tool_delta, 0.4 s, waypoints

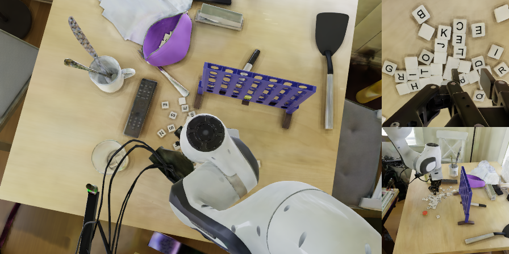R 17 992 101, -3 100 1, -72 -3 70, 32. Camera 1051, 1 99 17, 100 -1 0

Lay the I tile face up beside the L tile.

R525551522503498538500
